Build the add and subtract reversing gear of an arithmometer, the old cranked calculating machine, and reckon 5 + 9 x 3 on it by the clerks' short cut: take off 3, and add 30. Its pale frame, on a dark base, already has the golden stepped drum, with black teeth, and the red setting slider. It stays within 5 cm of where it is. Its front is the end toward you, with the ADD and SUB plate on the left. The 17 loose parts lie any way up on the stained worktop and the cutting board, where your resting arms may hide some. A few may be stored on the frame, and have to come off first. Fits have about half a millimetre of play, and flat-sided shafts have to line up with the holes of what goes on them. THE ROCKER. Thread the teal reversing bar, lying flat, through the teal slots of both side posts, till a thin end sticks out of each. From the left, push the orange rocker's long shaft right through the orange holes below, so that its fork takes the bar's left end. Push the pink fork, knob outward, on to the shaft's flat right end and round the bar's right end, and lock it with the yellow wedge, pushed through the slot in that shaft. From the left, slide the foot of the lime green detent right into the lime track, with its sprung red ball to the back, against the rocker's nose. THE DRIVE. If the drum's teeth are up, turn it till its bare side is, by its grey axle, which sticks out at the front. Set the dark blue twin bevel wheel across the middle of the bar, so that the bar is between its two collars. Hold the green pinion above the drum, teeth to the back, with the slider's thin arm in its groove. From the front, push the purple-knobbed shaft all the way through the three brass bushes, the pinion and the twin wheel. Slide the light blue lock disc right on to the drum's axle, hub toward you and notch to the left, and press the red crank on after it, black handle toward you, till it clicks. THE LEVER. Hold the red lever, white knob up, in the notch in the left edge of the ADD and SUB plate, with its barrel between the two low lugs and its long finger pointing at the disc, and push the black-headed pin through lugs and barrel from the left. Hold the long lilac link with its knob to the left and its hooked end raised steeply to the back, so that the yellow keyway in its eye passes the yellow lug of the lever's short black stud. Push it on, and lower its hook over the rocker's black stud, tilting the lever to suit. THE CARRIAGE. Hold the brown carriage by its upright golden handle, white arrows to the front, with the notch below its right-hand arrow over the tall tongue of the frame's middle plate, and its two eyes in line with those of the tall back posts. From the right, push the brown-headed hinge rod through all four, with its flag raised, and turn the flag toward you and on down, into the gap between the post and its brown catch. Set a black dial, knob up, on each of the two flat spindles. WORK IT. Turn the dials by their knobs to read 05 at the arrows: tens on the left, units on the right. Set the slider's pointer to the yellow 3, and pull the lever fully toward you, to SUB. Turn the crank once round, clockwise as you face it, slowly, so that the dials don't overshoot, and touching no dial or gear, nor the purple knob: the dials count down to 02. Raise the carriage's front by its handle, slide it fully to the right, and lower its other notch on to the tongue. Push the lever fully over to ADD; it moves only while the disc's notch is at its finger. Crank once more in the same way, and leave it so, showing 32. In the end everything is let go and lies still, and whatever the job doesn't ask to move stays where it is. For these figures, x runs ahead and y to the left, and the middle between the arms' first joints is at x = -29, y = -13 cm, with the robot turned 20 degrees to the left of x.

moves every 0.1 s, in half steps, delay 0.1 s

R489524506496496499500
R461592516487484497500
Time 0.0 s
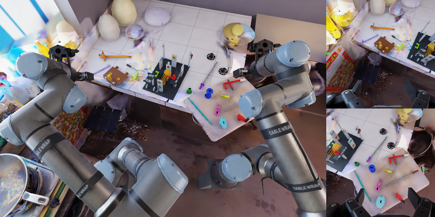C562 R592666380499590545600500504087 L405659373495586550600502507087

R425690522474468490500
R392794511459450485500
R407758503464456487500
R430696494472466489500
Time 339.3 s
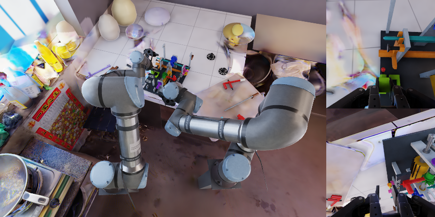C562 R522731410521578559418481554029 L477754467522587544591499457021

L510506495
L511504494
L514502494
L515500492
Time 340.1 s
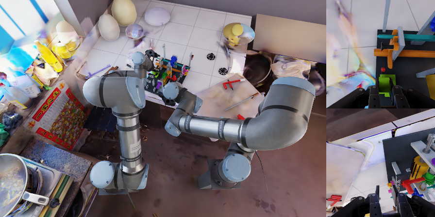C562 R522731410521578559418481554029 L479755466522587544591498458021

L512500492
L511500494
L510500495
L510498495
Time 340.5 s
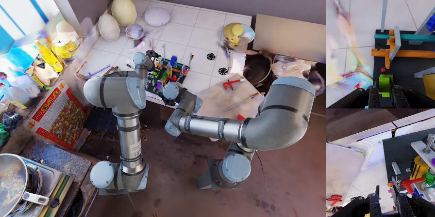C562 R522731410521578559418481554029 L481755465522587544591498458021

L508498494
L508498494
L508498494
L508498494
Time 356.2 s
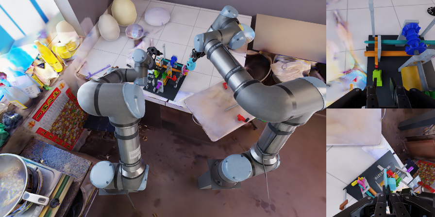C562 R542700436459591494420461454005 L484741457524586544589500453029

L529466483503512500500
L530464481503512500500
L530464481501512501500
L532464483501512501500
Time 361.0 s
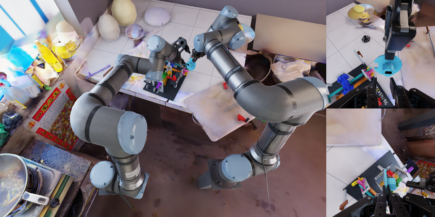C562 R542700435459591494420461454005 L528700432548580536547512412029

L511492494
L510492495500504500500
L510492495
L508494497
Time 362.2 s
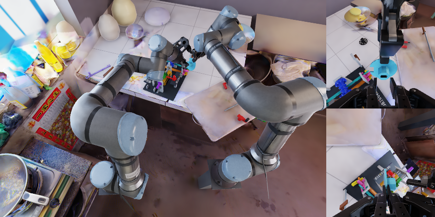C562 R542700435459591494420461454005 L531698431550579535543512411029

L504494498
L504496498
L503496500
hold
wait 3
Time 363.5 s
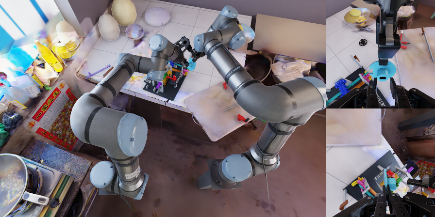C562 R542700435459591494420461454005 L532697430550579535543513411029

L513526509497500500513
L513526509
L513526509497500500500
L510524509
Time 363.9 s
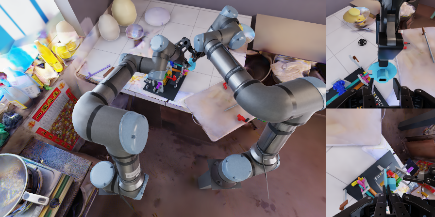C562 R542700435459591494420461454005 L533699431550579535543512410042

L510522509
L509520508499498499500
L510518506
L509516505
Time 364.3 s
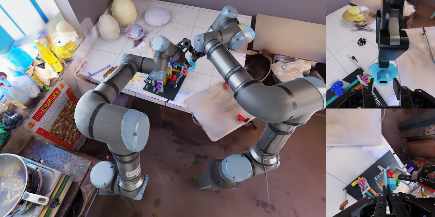C562 R542700435459591494420461454005 L534702432550579534543511411042

L509516505
L506516505
L506514505
L506514505
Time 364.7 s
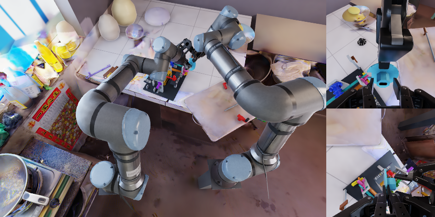C562 R542700435459591494420461454005 L535703433550579535544511411042

L504512504
L504510504
L503510503
L503510503
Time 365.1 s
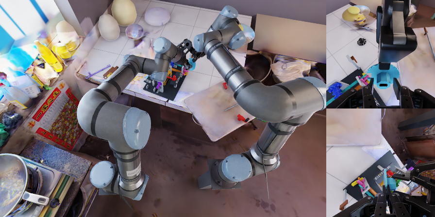C562 R542700435459591494420461454005 L536704433550579535544511411042

L503510503
L504510504
L504510504
L504512504
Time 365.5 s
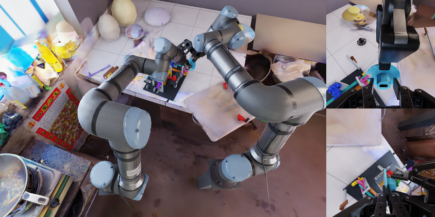C562 R542700435459591494420461454005 L536705434550579535544511411042

L506512502
L506512502
L504510501
L503508503
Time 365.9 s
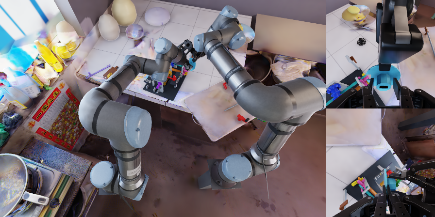C562 R542700435459591494420461454005 L537706434550579535544511411042

L501506501
L501506501497500500460
L500504500497500500460
L500504500497500500460
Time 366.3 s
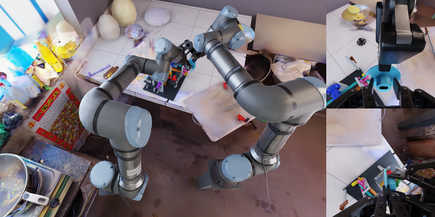C562 R542700435459591494420461454005 L537706434550579534544511411042

hold
L500502500500500500472
L500502500500500500472
L500502500500500500472
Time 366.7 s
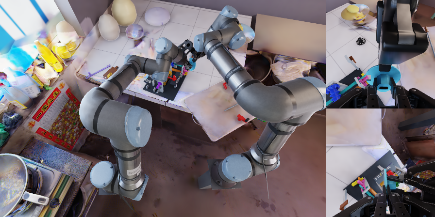C562 R542700435459591494420461454005 L537706434550580534544510411029

hold
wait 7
R499500499499500501514
R499500499500500500508
R499500499500500500508
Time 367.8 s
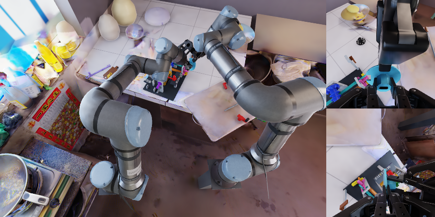C562 R542700435459591494420461454005 L537706434550580534544510411029

R500500500499500499508
hold
hold
hold
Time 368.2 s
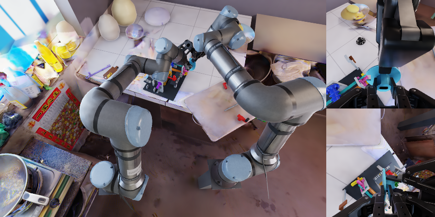C562 R542700435459591493420461454012 L537707434550580534544510411029

hold
hold
hold
hold
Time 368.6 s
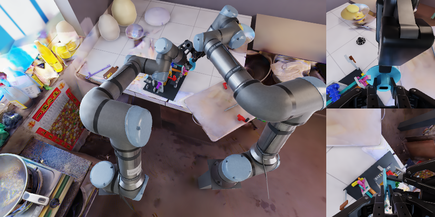C562 R542700435460591493420461455012 L537707434550580534544510411029

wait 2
R503490500
R507478501
R514468502
R519460503
R519458503
R520456502
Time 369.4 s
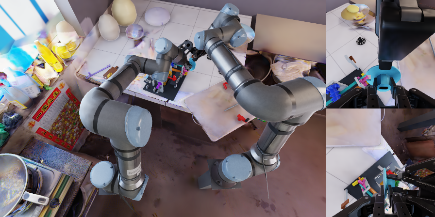C562 R543698436460591493420461455012 L537706434550580534544510411029

R520454502
R520452502
R520450502
R520454502
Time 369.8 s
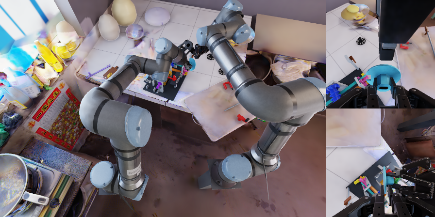C562 R545693436460591493420461455012 L537706434550580534544510411029

R514466502
R510476501
R506484500
R503490500
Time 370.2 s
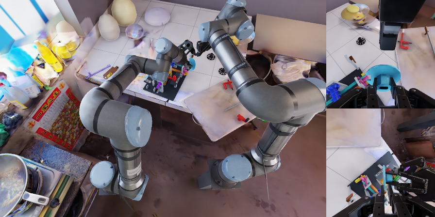C562 R547689436460591493420461455012 L537706434550580534544510411029

R503494500
R501494499
hold
hold
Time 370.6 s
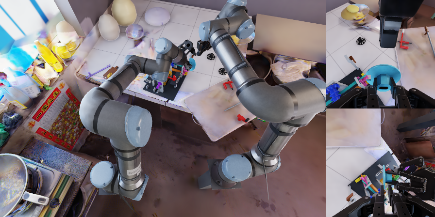C562 R547688436460591493420461455012 L537706434550580534544510411029

hold
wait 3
L484502500
L447506496496496496490
L390514488492490491490
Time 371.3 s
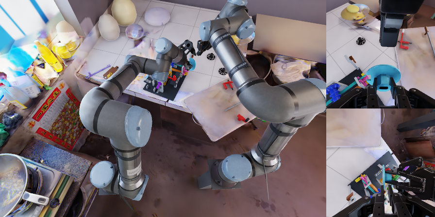C562 R547687436459591493420461455012 L537707434550580534544510411029

L327522472489482485490
L275532450486474480490
L240538425484468473490
L293532432489472477490
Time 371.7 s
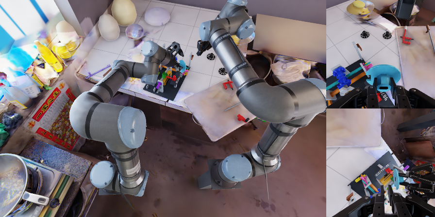C562 R547687436459591493420461455012 L519709431552578533550504413029

L291536411490470472490
L299540392490466469490
L302546370491462465490
L317550359495460463490
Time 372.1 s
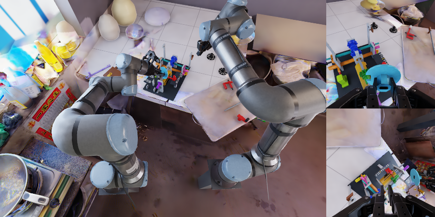C562 R547687436459591493420461455012 L492713421556574537560493421029

L347548362498462463490
L384542378501466469490
L419532407501474477490
L451522438500482484490
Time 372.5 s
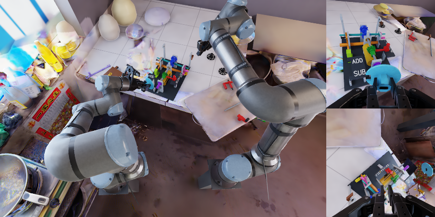C562 R547687436459591493420461455012 L472719405560566544570482431029

L474514463501490490490
L488508481501494496490
L494504492
L497502495
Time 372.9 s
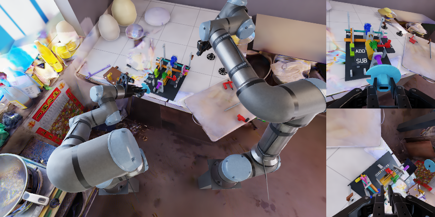C562 R547688436459591493420461455012 L468721400561563548573479435029

hold
L499502501
L499506507500498497490
L500514516498496496490
